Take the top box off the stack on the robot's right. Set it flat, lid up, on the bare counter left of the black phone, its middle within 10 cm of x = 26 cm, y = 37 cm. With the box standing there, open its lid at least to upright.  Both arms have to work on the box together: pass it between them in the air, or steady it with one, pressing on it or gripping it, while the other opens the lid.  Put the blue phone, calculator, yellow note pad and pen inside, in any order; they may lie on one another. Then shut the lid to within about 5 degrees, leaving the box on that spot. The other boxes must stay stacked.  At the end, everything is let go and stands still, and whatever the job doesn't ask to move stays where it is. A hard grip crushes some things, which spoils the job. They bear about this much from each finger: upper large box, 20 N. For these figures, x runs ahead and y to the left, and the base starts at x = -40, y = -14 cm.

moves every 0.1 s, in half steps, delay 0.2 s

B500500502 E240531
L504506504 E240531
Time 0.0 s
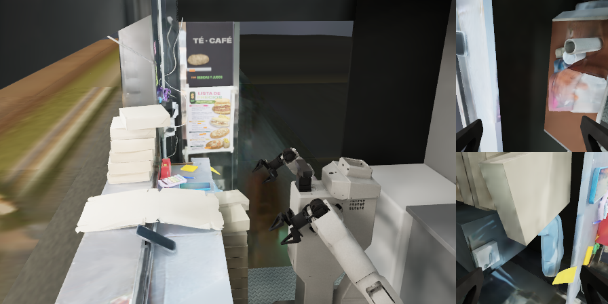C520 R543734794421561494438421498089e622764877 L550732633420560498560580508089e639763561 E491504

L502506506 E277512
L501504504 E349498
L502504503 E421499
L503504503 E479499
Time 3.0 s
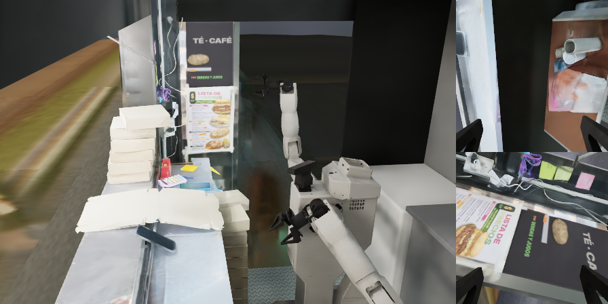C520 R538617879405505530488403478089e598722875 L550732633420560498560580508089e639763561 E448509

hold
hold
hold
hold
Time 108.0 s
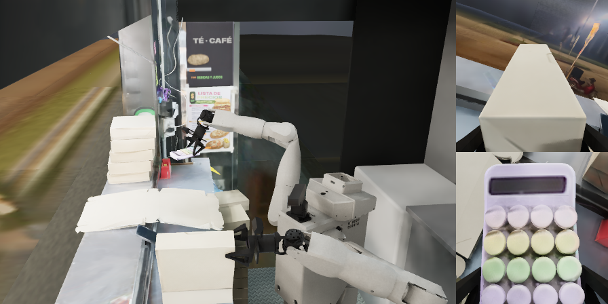C520 R448692783453582467443500582086e576665773 L496676532400500491492467594072e647717511 E448509

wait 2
R499496496e499498498
R493492488501498502500e496496495
R487486475503496501500e492492490
R480482458505494502500e486488486
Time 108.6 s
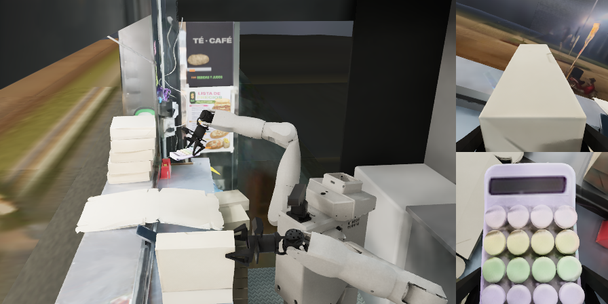C520 R447691782453582467442499582086e576664773 L496676532400500491492467594072e647717511 E448509

R473478446506494504500e483484483
R469476433506492504500e479480478
R466476419505490502500e473478474
R461476406508488504500e467474469
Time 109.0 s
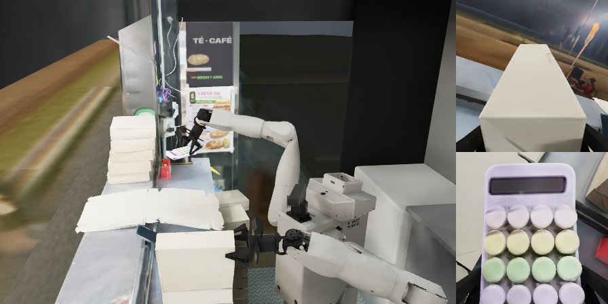C520 R442686772452581468438494578086e573661770 L496676532400500491492467594072e647717511 E448509

R459478396508486504500e464474466
R459480383508484504500e461472463
R457484373508484504500e457472458
R459490362508482504500e455472455
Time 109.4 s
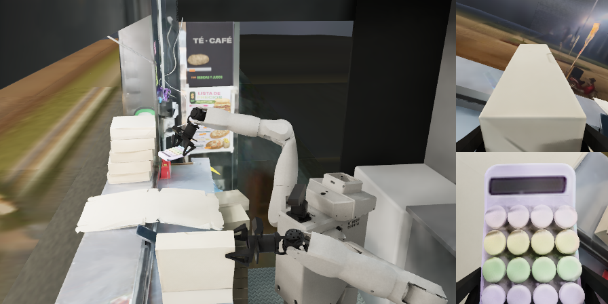C520 R434680750452581467431488571086e566657763 L496676532400500491492467594072e647717511 E448509

R462496352508480504500e452474452
R465502342507480502500e450476450
R471510336507478502500e446478447
R478520331506478500500e446480446
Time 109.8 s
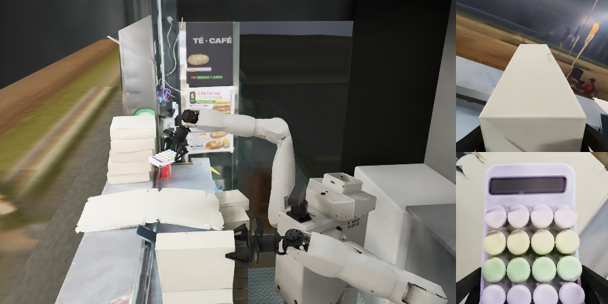C520 R427676719453581464422482560086e557652754 L496676532400500491492467594072e647717511 E448509

R485528328506478498500e445482444
R492534324506478498500e444484440
R501542325505478496500e444488440
R510548326503476497500e444492440
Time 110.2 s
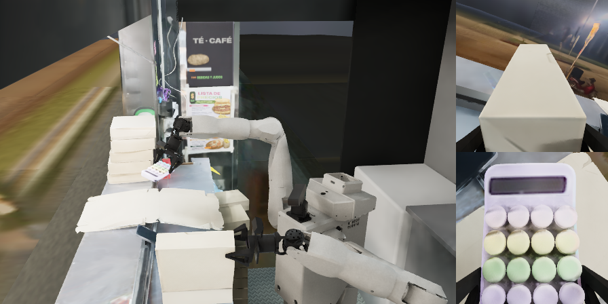C520 R424680683459581459413479545086e547648743 L496676532400500491492467594072e647717511 E448509

R518552329502476495500e444494442
R527558336502478493500e444498440
R534560340502478493500e446500441
R542562348502478493500e449504442
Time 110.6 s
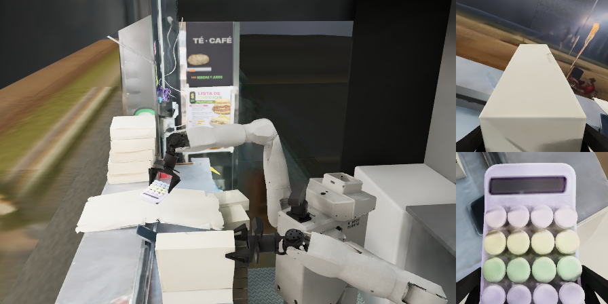C520 R428689646469583453406482529086e536646731 L496676532400500491492467594072e647717511 E448509

R549562356499480492500e449506444
R555564367498480490500e453508447
R559560378498480490500e456510450
R558556387498482490500e458512451
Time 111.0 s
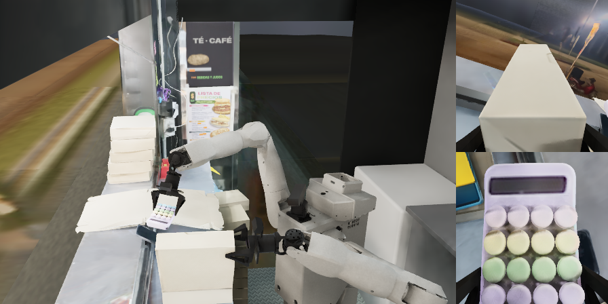C520 R439699615481583448402486514086e527647720 L496676532400500491492467594072e647717511 E448509

R561554399498484490500e460514455
R560550409498486490500e464514460
R558544421498486490500e468514465
R551538432499488492500e471512468
